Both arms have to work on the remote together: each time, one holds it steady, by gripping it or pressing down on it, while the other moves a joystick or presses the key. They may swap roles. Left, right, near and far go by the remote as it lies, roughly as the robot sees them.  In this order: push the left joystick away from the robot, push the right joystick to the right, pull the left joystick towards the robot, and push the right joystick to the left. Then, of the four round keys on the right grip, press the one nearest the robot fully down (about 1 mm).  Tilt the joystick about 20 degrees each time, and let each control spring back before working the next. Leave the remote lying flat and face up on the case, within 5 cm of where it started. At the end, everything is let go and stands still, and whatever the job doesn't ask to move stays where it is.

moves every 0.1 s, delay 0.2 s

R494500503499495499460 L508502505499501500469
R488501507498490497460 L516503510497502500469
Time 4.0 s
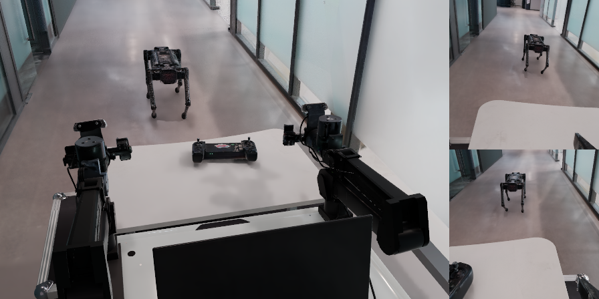C530 R556645535474507596597503525088 L416642502483505598598492518088

R477498511497481495460 L526504517496502501481
R470494514498475494467 L532502522496501502500
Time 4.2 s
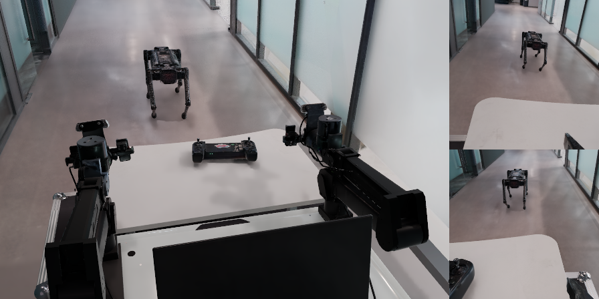C530 R555647536472511595596503528064 L419643503485508599598493516068

R463494517498469493479 L539501528497501502500
R460496519498466492492 L542501531497501501500
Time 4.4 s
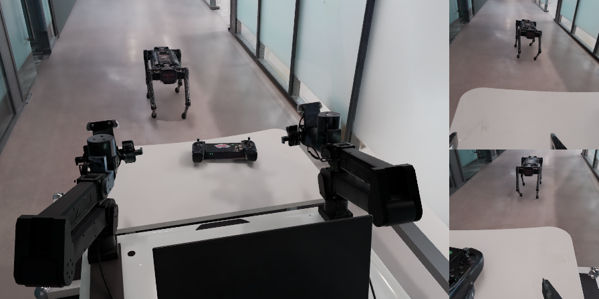C530 R552649538461517591592502539036 L425647506488514598599495513057

R459499519498465491500 L545503532497502499500
R459503518498465491500 L547506533497502498500
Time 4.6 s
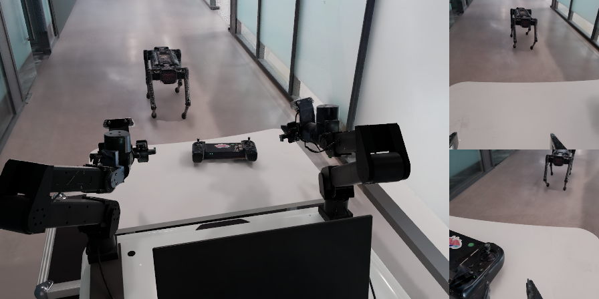C530 R545649542446523581583501556022 L434649511490520597599499510057

R460509517496465491500 L548511533496503498500
R461514515494465490500 L548515533495503499500
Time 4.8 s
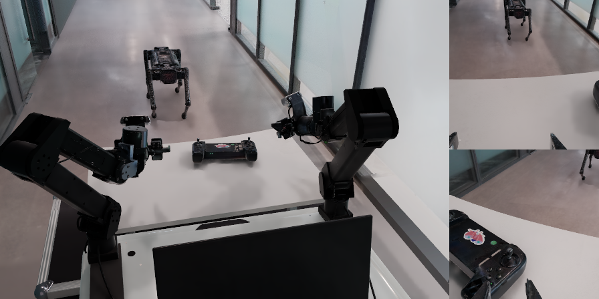C530 R538650546431529566569499572022 L443652517492525597600501508057

R462518513493465490500 L548518533494503499500
R463520512493464491500 L549521532493504499500
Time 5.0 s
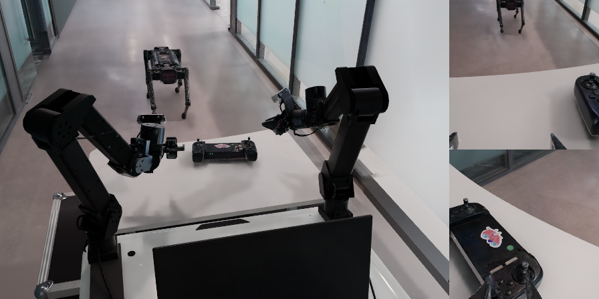C530 R531652551420536549552499586022 L453655524495529596600501505057

R466521509493467492500 L545523529493503500500
R470520505493469493500 L541524525492503500500
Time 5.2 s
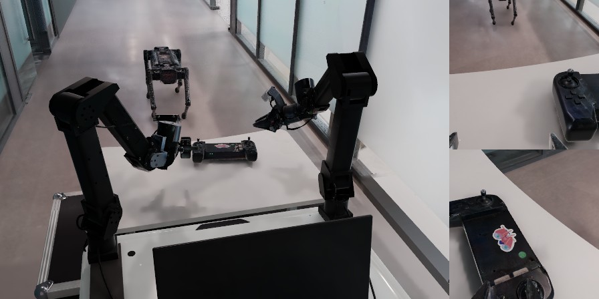C530 R523655556415543529532500595022 L462660530498533594600502502057

R478515501494477495500 L530519518494503500500
R485510497495483497500 L522514513496502500500
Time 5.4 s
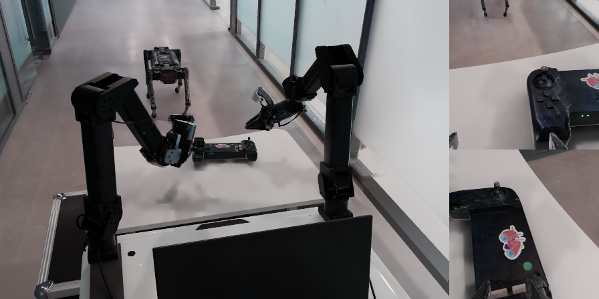C530 R517659560414549510513503599022 L471664536500538592600502499057

R492503496497490499500 L512507506
R497499495498495501500 L505501502
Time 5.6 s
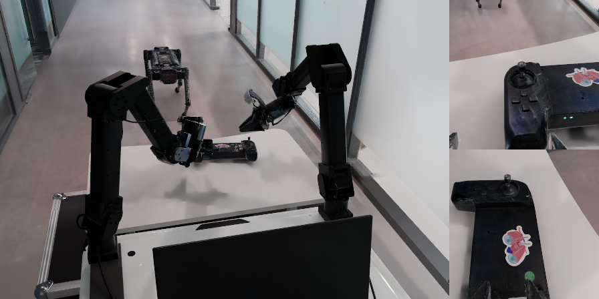C530 R513663561415553496499506600022 L477668539501542591600503498057

R499497495
R499497496
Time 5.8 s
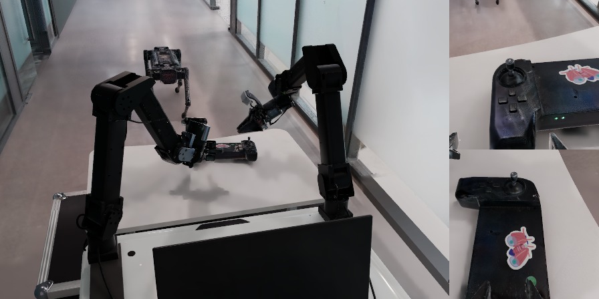C530 R512663561416554492494507600022 L478670540501543590600503497057

R499497497
R499497497
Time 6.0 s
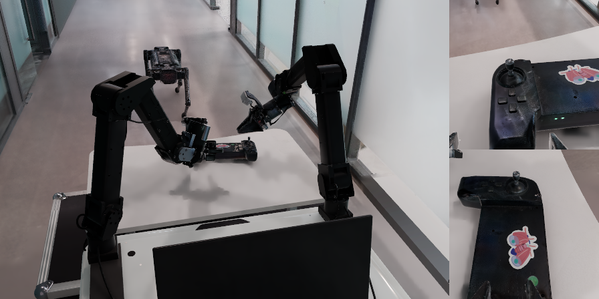C530 R512664561417554491494507600022 L478669540501543590600503497057

R499497498
R499498499
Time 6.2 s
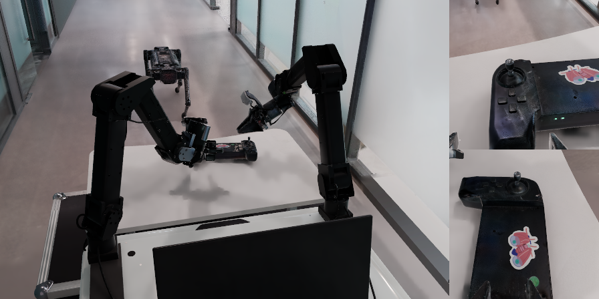C530 R512663561416554491493507600022 L479669540501543590600503497057

hold
hold
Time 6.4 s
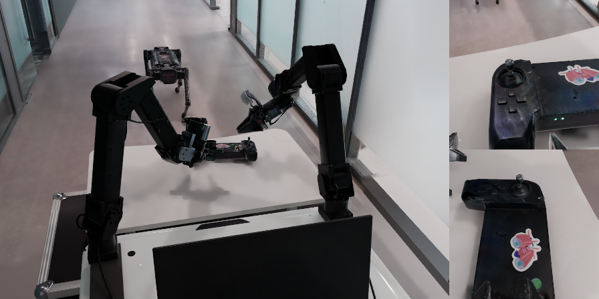C530 R512663560416553490493508599022 L479669540501543590600503497057

hold
R488502500 L502502501500499500500
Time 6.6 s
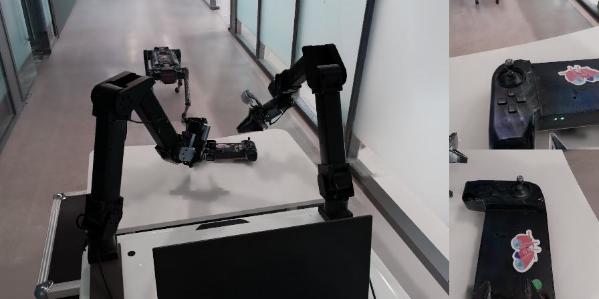C530 R512663560416553490493508599022 L479669540501543590600503497057

R476503500 L503505502500498500500
R460506499500499500500 L502511503500497500500
R452511499 L500514504500496500500
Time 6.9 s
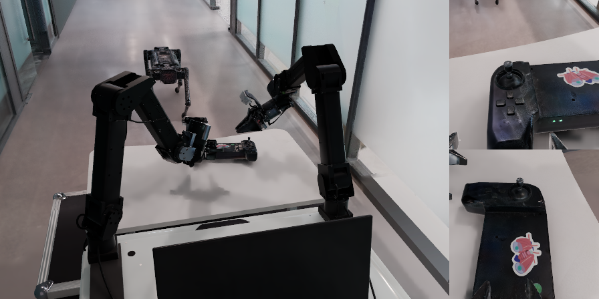C530 R509663560415552489492508599022 L479669541502543590600502497057

R449514500 L499513506501497500500
R449513502 L499512507
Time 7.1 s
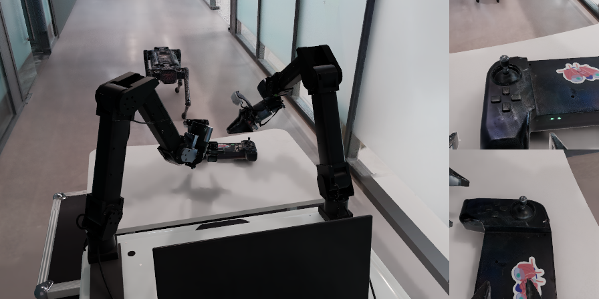C530 R501664559415551487490508599022 L480672541500543590600502499057

R459512504 L499511507
R467512504 L499508506
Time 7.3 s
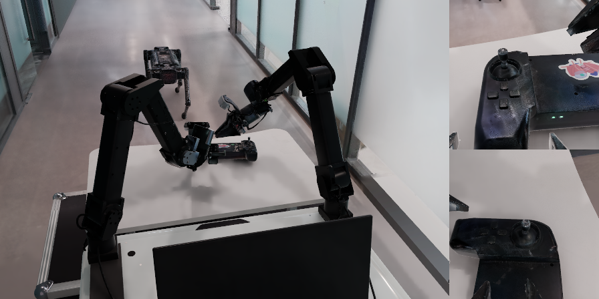C530 R491667558416552486489509599022 L480675542499543590600502500057

R480510505 L499505504
R488507505 L499504503
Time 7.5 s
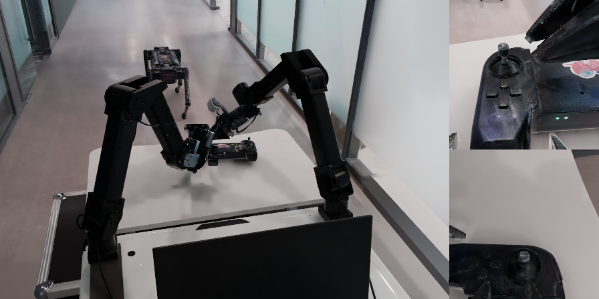C530 R483669558416552486489509599022 L480677543499543590600502501057

R495503505 L500503502
R498501504
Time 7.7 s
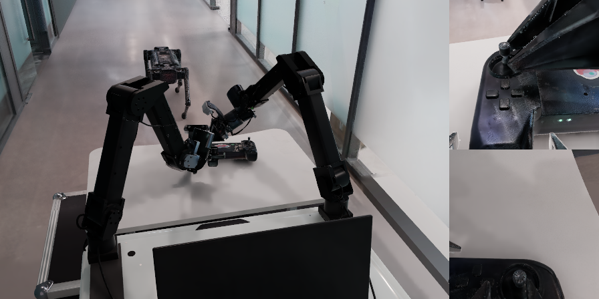C530 R480671558416552487490510599022 L480677544498543590600502501057

R499500504
R499501504
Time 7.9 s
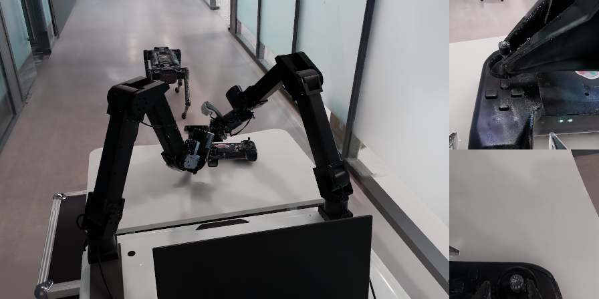C530 R479672558416552487491510599022 L480678544498543590600502501057

R499501503
R499500503
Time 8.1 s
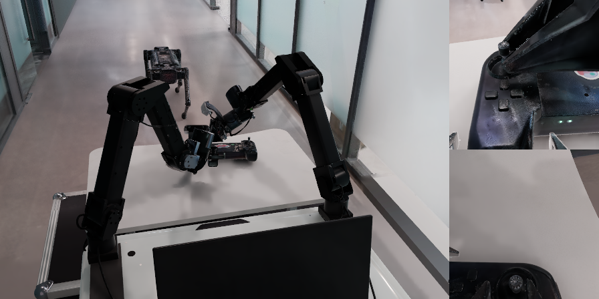C530 R479672558416552487491509599022 L480678544498543590600502501057

R499500502
hold
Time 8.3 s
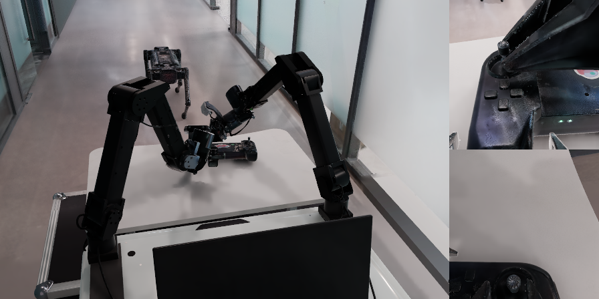C530 R479672558416553488491509599022 L480678544498543590600502501057

hold
hold
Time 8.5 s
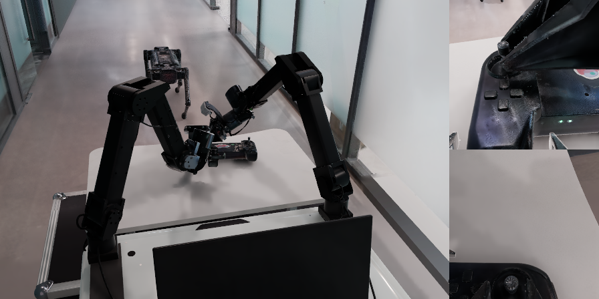C530 R479672559416553489492508599022 L480678544498542591600502501057

hold
R499500502 L500500500500499500471
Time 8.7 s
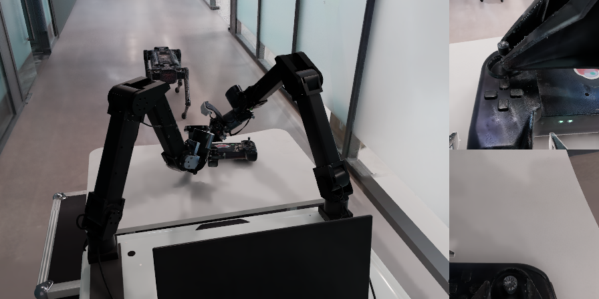C530 R479672559416553489492508599022 L480678544498542591600502501057

R498499504 L500500500500500500471
R498500506 L500500499500500500483
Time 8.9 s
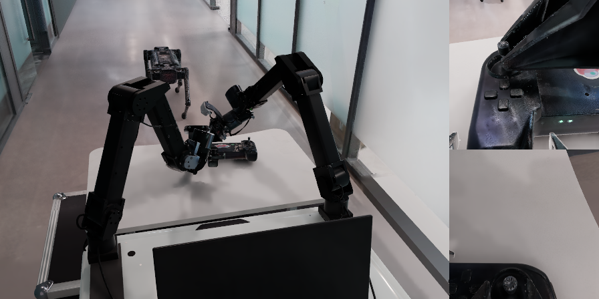C530 R479672559416553489492508599022 L480678544498542591600502501051

R500502507 L500500499500499500488
R501503507 L500500499500499500488
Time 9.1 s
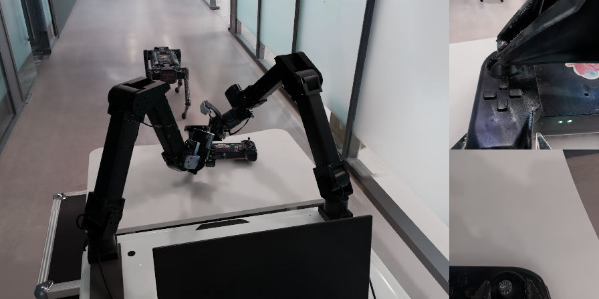C530 R478671560416553489492507599022 L480678544498542591600502501040

R501502508 L499500499500500500488
R501502507
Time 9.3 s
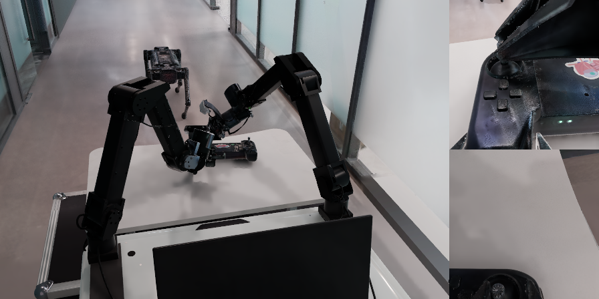C530 R478672561416553489492508599022 L480678544498542591600502501040

R501501506
R501501504
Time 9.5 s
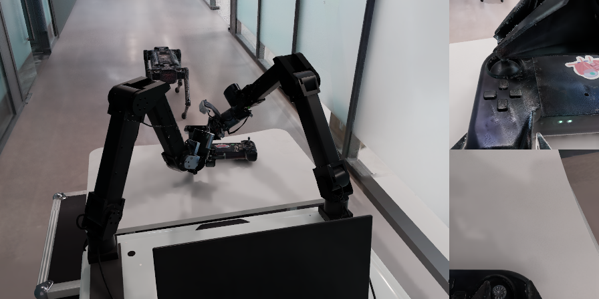C530 R478672562416553489492509599022 L480678544498542591600502501040

R502501503
R502500503
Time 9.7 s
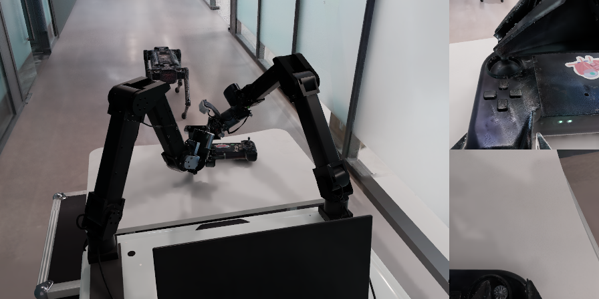C530 R477672563416553488492509599022 L480678544498542591600502501040

R502500503
R502501502
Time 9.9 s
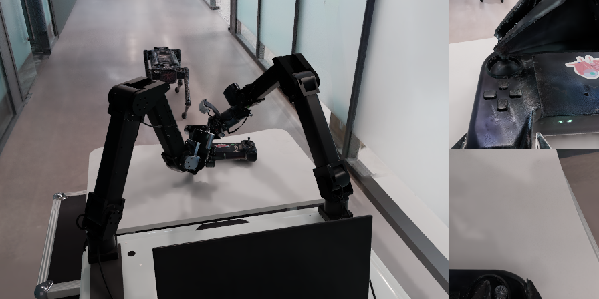C530 R477672563416553488492509599022 L480678544498542591600502501040

R502500502
R501500502
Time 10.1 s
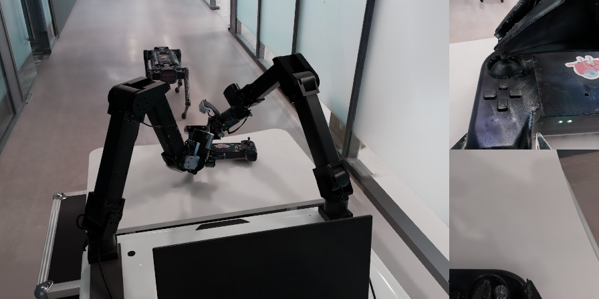C530 R478672563416553488492509599022 L480678544498542591600502501040

hold
hold
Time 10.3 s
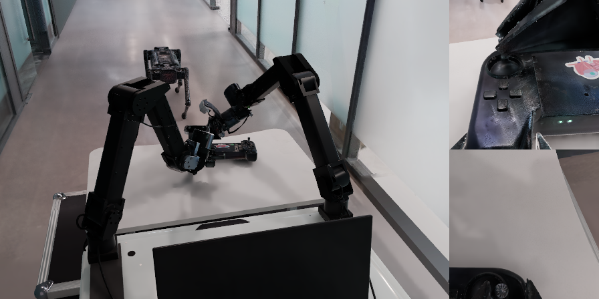C530 R478672563416553488492508599022 L480678544498542591600502501040

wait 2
R500499494
R500498487
R507493488499502497500
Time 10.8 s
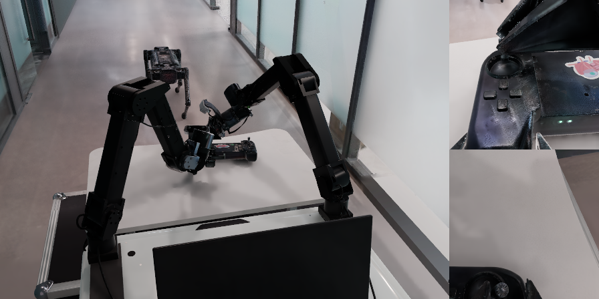C530 R478672563416553488492508599022 L480678544498542591600502501040

R511488491498505495500
R526486497493520485500
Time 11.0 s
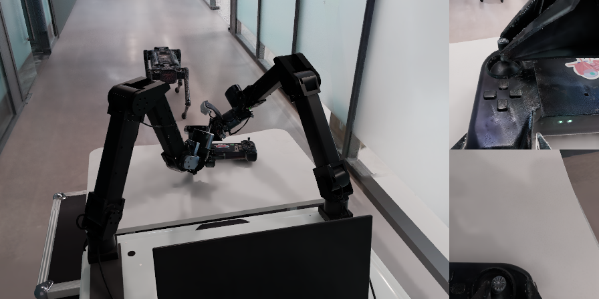C530 R479672561416553489492509599022 L480678544498542591600502501040

R537488500487534475500
R549490502482544467500
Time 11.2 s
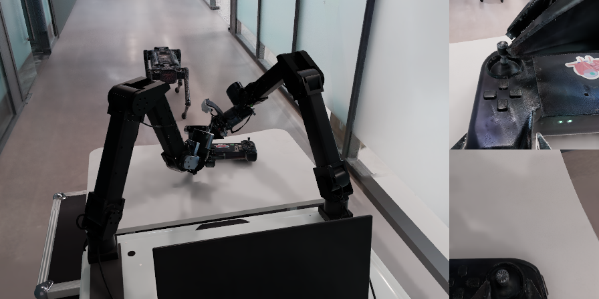C530 R482670560418557493498510599022 L480678544498542591600502501040

R557495501480549464500
R561501499479550462500
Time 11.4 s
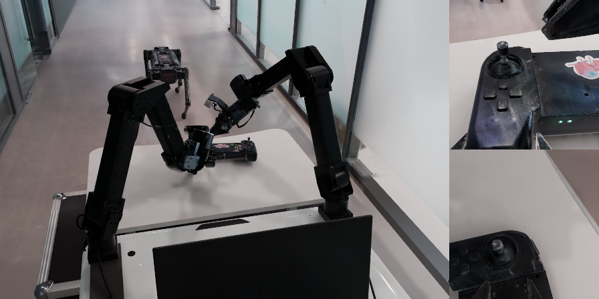C530 R489666561429570505523515596022 L480678544498542591600502501040

R561502498479550463500
R554504496482543468500
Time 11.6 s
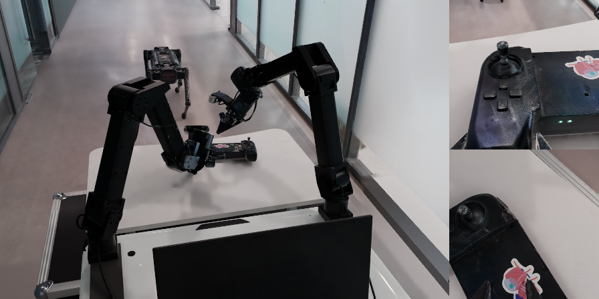C530 R499665562450585515554517582022 L480678544498542591600502501040

R549508493484537472500
R536509494490522483500
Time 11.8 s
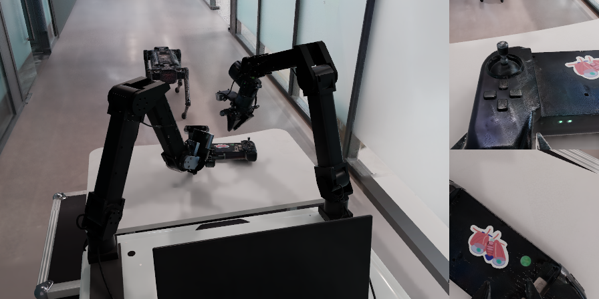C530 R509664563474595516579511561022 L480678544498542591600502501040

R527509495496510492500
R513506497499503497500
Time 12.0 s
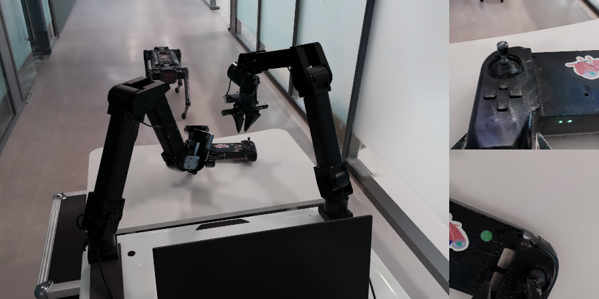C530 R517666563492599511590503543022 L480678544498542591600502501040

R504501497
R500498498
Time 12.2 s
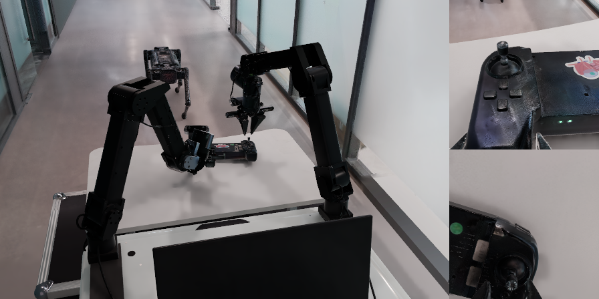C530 R521668562496600508592501538022 L480678544498542591600502501040

R501498498
R501498498
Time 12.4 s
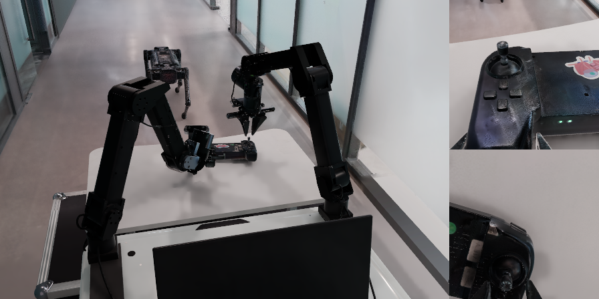C530 R521668562496600508593501538022 L480678544498542591600502501040

R501499498
R501499498
R501500498
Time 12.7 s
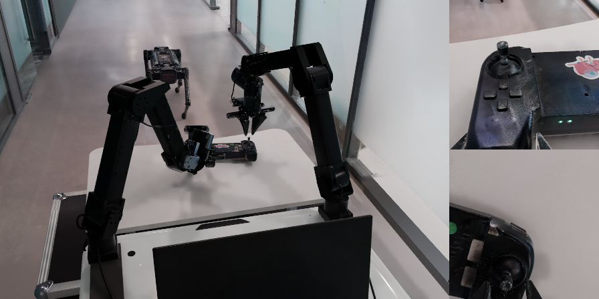C530 R521668562496600509593500538022 L480678544498542591600502501040

hold
hold
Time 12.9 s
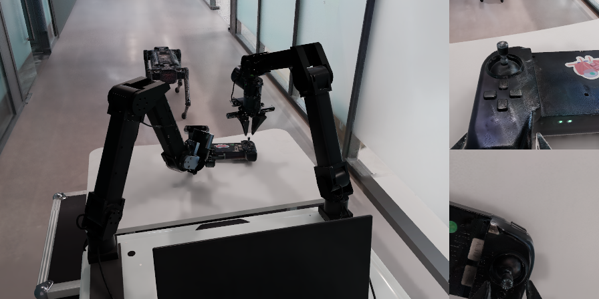C530 R521668562496600509593500538022 L480678544498542591600502501040

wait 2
R499505498
R498510496
R499510499
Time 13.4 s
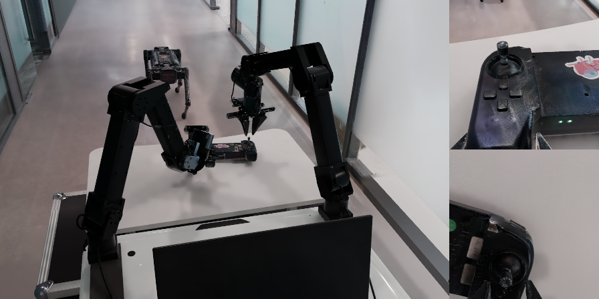C530 R521668562497600508593500538022 L480678544498542591600502501040

R501508502
R505504504
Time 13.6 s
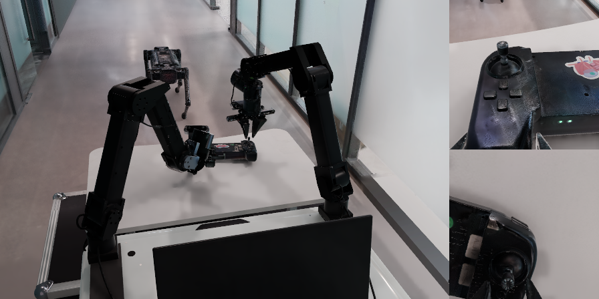C530 R521670560497600508593500538022 L480678544498542591600502501040

R507501504
R507499505
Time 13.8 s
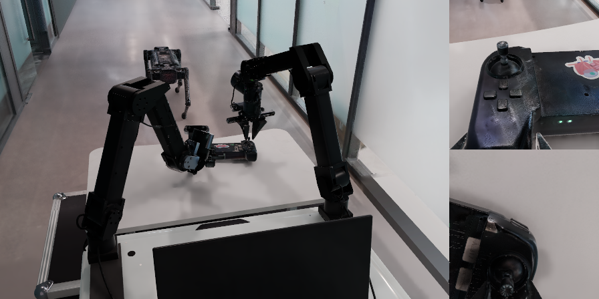C530 R522671560497600508593500538022 L480678544498542591600502501040

R507500504
R507500504
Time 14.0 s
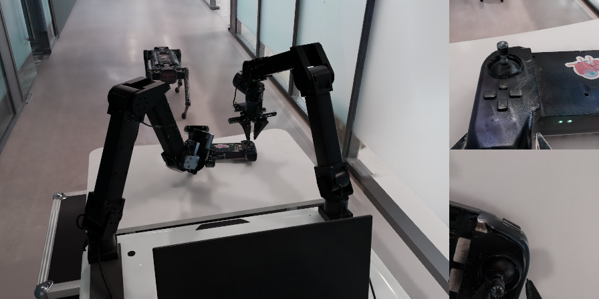C530 R523672561497600508593500537022 L480678544498542591600502501040

R508500504
R505500504
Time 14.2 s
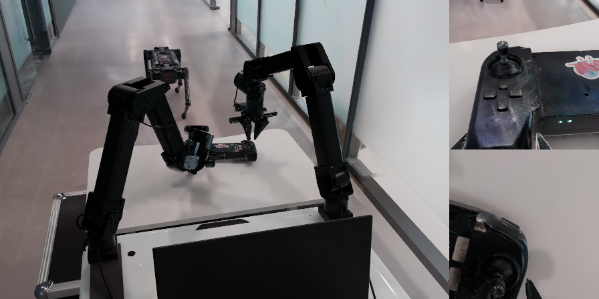C530 R524672561496600508593501538022 L480678544498542591600502501040

R504500504
R503500503
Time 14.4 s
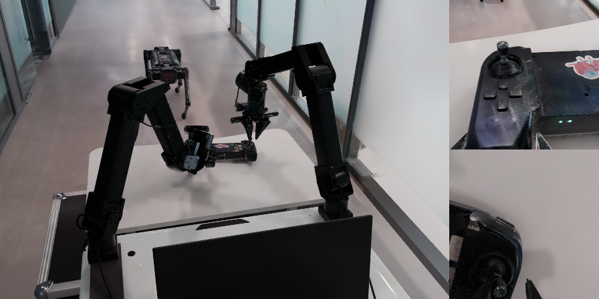C530 R524672561496600508593501538022 L480678544498542591600502501040

R503500503
R502500503
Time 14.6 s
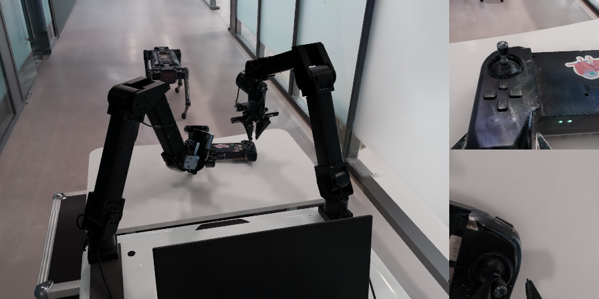C530 R525672561496600508593501538022 L480678544498542591600502501040

R502500504
R502500503
R502500503
R501500502
R501500502
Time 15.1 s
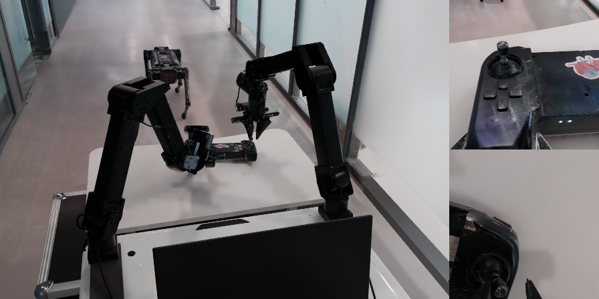C530 R525672561496600508593501538022 L480678544498542591600502501040

hold
hold
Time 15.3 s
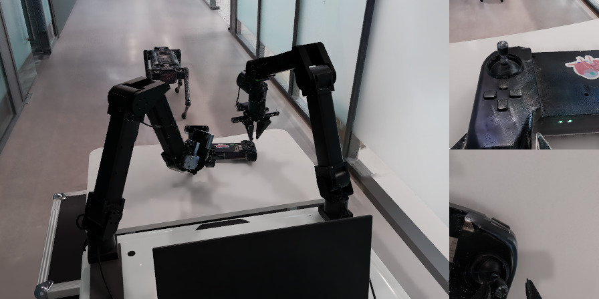C530 R525672562496600508593500538022 L480678544498542591600502501040

hold
R493499498
